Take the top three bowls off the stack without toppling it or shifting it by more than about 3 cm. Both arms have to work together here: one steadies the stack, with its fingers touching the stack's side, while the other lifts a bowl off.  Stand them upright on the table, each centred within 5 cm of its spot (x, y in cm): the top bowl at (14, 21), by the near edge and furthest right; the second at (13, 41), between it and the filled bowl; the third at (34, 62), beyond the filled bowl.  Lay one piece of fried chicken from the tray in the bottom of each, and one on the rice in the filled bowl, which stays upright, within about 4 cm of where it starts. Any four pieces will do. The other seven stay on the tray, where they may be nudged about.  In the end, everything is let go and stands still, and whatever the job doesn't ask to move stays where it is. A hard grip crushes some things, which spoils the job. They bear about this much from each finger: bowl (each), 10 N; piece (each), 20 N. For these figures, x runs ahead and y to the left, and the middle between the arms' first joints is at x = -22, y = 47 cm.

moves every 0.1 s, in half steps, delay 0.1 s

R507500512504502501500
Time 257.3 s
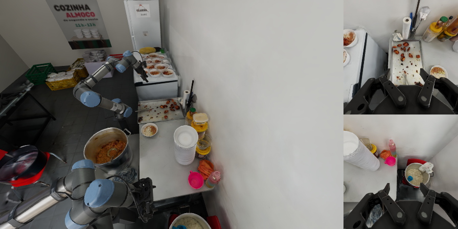C547 R481677286551586509518500402087 L437681549547588507516499401087

R527500548516506504500
R558502599533510508500
R582506646548514514500
R599510678557518520500
R602516698561520527500
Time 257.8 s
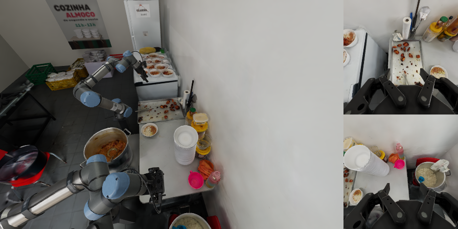C547 R494678310545585528508527404087 L437681549547588507516499401087

R602524706564520532500
R591530701561518536500
R579534684555514538500
R561534655545510536500
R543532618534506529500
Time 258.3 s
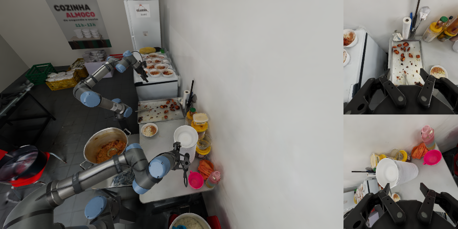C547 R513684350530576558485564424087 L437681549547588507516499401087

R525520574522504518500
R511508531508502508500
R502500509
R500500500
hold
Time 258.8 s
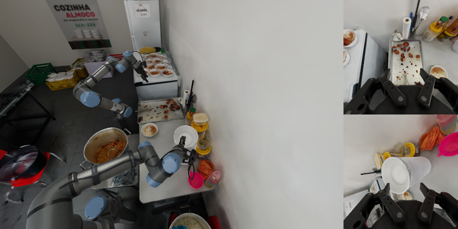C547 R517688363524571566476571433087 L437681549547588507516499401087

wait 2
L509502496500502498500
L537506484501510496500
L577514461500522492500
L615524433499534487500
L638534398497542485500
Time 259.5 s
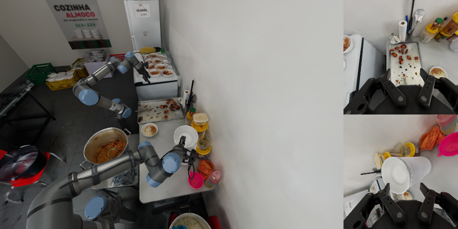C547 R517687363524571566476571433087 L449683543552585501504499400087

L648544359496548483500
L643552319494552482500
L626558288492552484500
L598560269491552486500
L567560269491548487500
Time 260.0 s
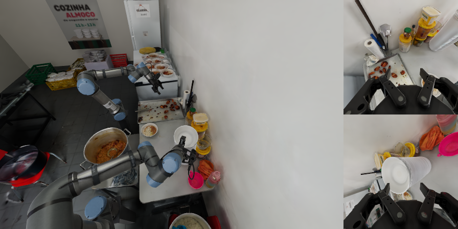C547 R517687363524571566476571433087 L480694501558577474464497407087

L536552293491542487500
L516542333492532492500
L503528394495520495500
L499514452499508498500
L500504490
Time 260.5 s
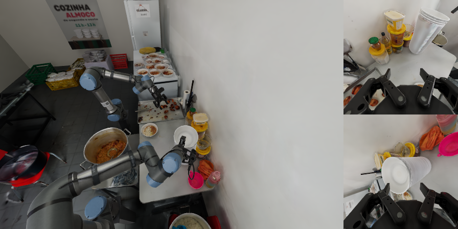C547 R517687363524571566476571433087 L484703469555572458443495418087

hold
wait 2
L507498496
L523496481497504495500
L547496458494506490500
L568496434491510486500
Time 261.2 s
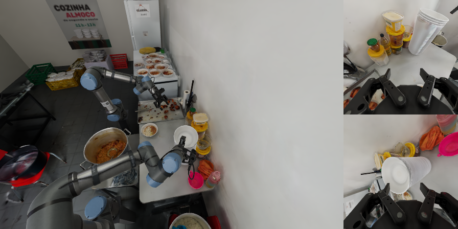C547 R517687363524571566476571433087 L487703466556570456442496419087

L581500413488512481500
L586506393487514478500
L584514376483516477500
L575522362483518477500
L560532356481520477500
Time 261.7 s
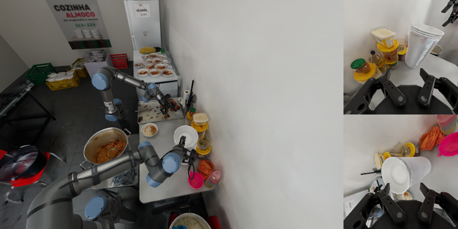C547 R517687363524571566476571433087 L507704440561554442432498426087

L542540354482520479500
L524546360482520481500
L508546372483518484500
L497544392485516486500
L493536418488512489500
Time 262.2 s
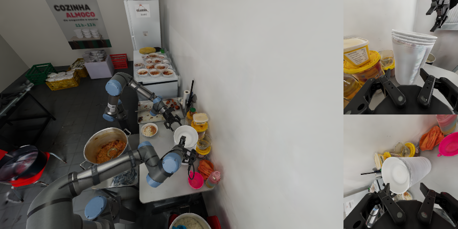C547 R517687363524571566476571433087 L513713412559537428423499437087

L494524449493508494500
L497510479
L499502494
hold
hold
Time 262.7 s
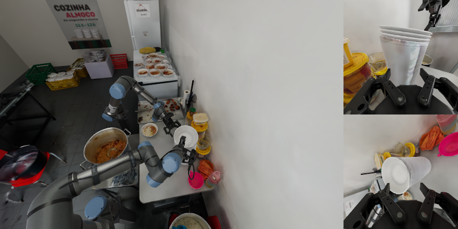C547 R517687363524571566476571433087 L512717403557532424420500440087

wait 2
L509500488
L525500465
L532500454
L520502470
L506502491
hold
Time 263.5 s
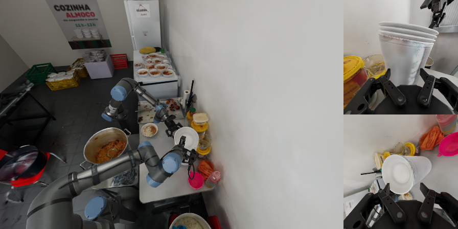C547 R517687363524571566476571433087 L516717397557531424420500440087

hold
hold
R505512503504500501500
R515534506508500502500
R517544506510500502500
R512530503506500501500
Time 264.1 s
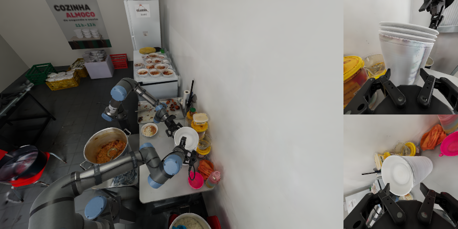C547 R519690363524569569476573436087 L516717397557532424420500440087

R504510501
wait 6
R500502500
R500502502
R501504502
hold
hold
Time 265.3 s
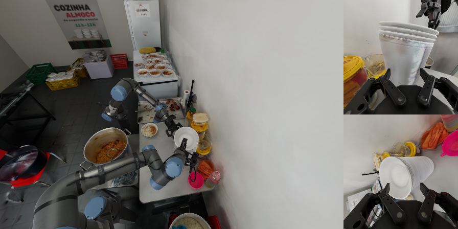C547 R520693363523568570475574437087 L516717397557532424420500440087

hold
hold
hold
R498500500
R498498500
R496496499
R498496500
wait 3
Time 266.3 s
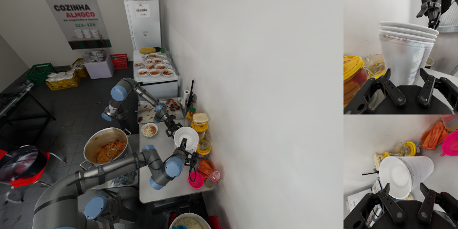C547 R520693364523568570475574437087 L516717397557532424420500440087

hold
R500500500500500500460
R500498500500500500460
R500498500500500500460
R500498500500500500460
R500500500500500500470
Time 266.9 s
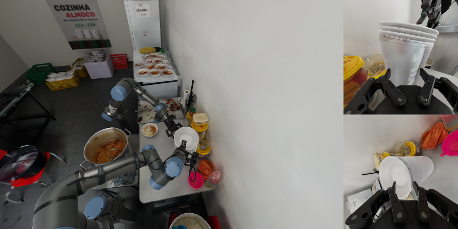C547 R520693363523568570475573437050 L516717397557532424420500440087

R500500500500500500476
R500500500500500500491
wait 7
R501504504
R502508509
R503512511
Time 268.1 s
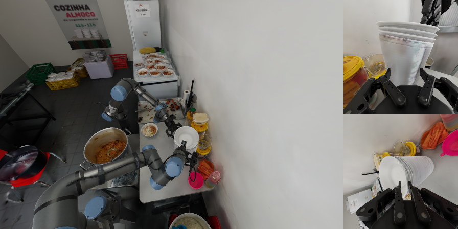C547 R520693364523568570475574437023 L516717397557532424420500440087

R503516511
R501514504500500500484
R500512500500500500484
R500506500513500497485
R501502502527500492500
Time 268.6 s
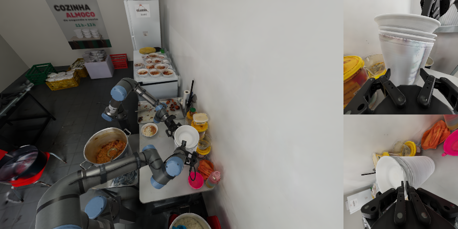C547 R520695365524567571476574438007 L516717397557532424420500440087

R501504502536502488500
R500504500534502488500
R500498498522502493500
R501490496509500498500
R501478496
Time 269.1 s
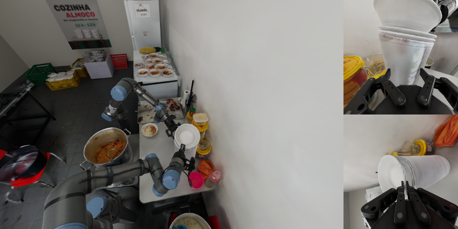C547 R520694366529548583482588456007 L516717397557532424420500440087

R499470496
R499466496
R499468496
R499466496
R499466496
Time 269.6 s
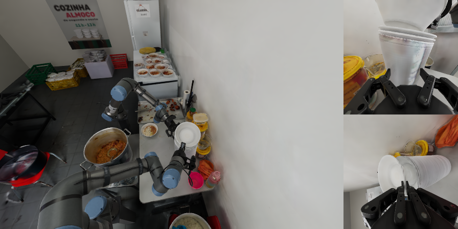C547 R520687365528548583482588456007 L516717397557532424420500440087

R499466494
R501468494
R501480496
R500492498
hold
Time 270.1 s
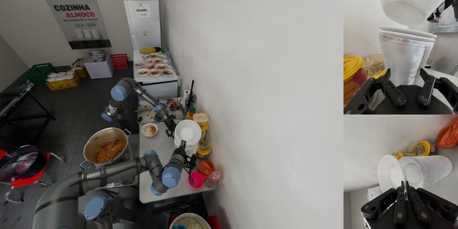C547 R520682364528548583482588456007 L516717397557532424420500440087

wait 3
R488500491
R459500467496498499500
R415504434490496498500
R375512406486494499500
R348528391484492498500
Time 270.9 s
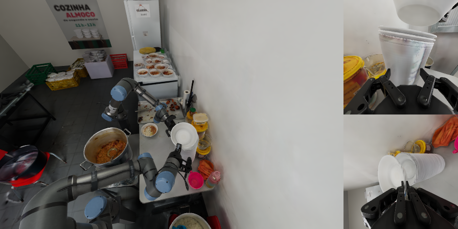C547 R507683354527552581483586451007 L516717397557532424420500440087

R334544387484490498500
R336560394484490498500
R351566408486492499500
R381562430490492500500
R424544457494494499500
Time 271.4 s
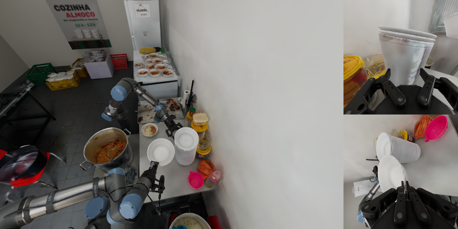C547 R471695331522561576488579440007 L516717397557532424420500440087

R467520482
R493506496
hold
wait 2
R505510503
R518540511496498501500
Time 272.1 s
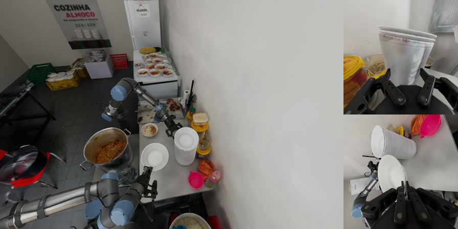C547 R467698329521561576490579440007 L516717397557532424420500440087

R532584520494494501500
R538628530490488500500
R533660533490484500500
R522682530488482499500
R505694524488482499500
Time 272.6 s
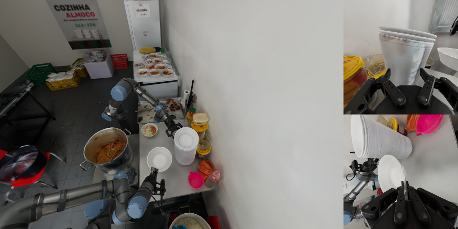C547 R474723334516566574494575434007 L516717397557532424420500440087

R484692515488480499500
R466680506487480501500
R455656497489482502500
R452628493492484500500
R457594492494488501500
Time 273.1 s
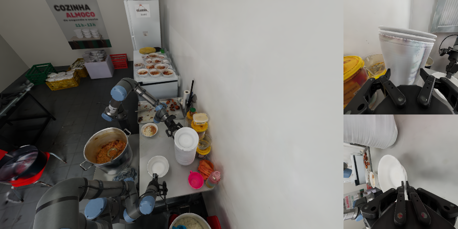C547 R469764336505573569504568427007 L516717397557532424420500440087

R470556495496492499500
R486524499
R496506499
hold
hold
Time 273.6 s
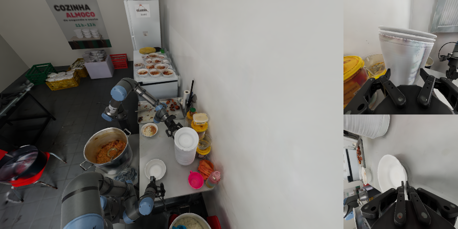C547 R464774335502574567508567426007 L516717397557532424420500440087

hold
R500498500500500500540
R500498500500500500540
R500498502500500500540
R500500502500500500540
R500498500500500500526
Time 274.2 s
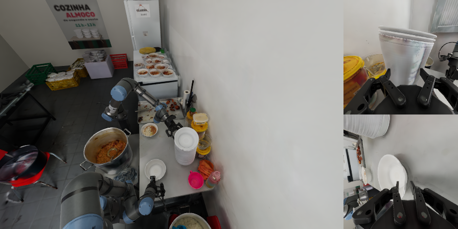C547 R464773335502574567508567426048 L516717397557532424420500440087

R500496500500500500513
hold
hold
hold
hold
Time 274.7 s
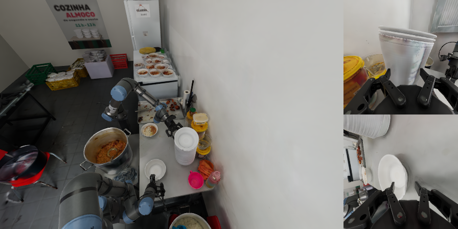C547 R464773335502574567508567426062 L516717397557532424420500440087

R551456494506510493500
R653346465514530477500
R640358466513528479500
R655292429515534471500
R612316422512528474500
R591340432510524478500
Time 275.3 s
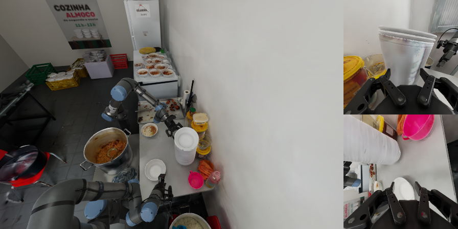C547 R495735323532563571505573432062 L516717397557532424420500440087

R517460481501506494500
hold
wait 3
R509494506501500502500
R530472528502500507500
R558440557503502515500
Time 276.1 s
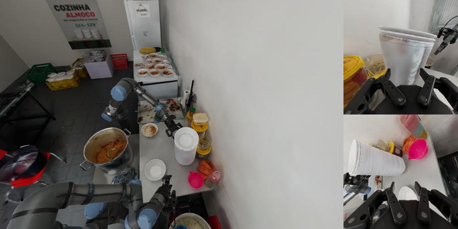C547 R499728322534562571504574433062 L516717397557532424420500440087

R578410587503502521500
R584388605503502523500
R575374615504502526500
R558370615502504525500
R540380605501504523500
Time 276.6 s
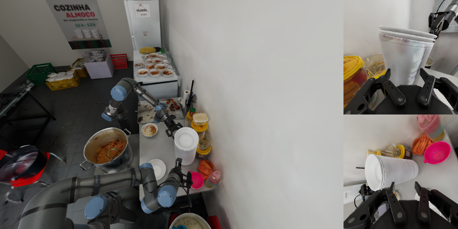C547 R515706343525565572491575435062 L516717397557532424420500440087

R525402584500502518500
R514438553499502512500
R505474524501500506500
R501496506
hold
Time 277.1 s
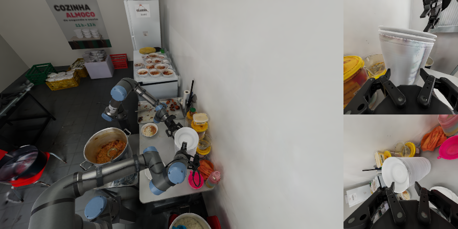C547 R519689357519568571482574435062 L516717397557532424420500440087

hold
hold
R507512512
R513534538
R514542551
R506530534
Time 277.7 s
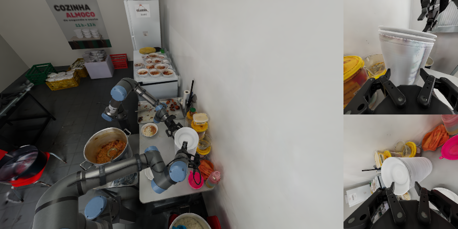C547 R521693361519567571482574435062 L516717397557532424420500440087

R502510511
hold
hold
hold
R500502500500500500461
R500502500500500500461
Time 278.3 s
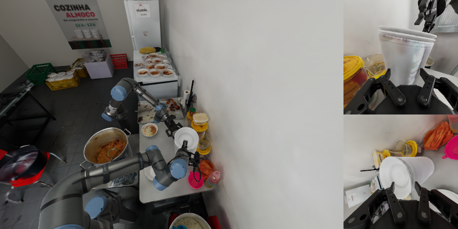C547 R521695364519567571482574435061 L516717397557532424420500440087

R500502500500500500462
R500500500500500500479
hold
hold
hold
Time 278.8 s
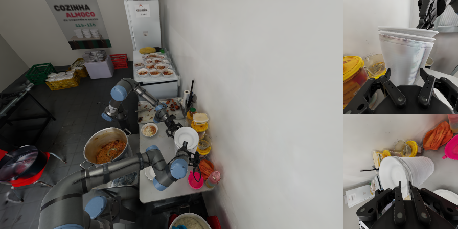C547 R522695364519567572482574435022 L516717397557532424420500440087

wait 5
R501504504
R502508509
R501512513
R502514511
R501512506500500500485
R500508500500500500485
R500504500513500497485
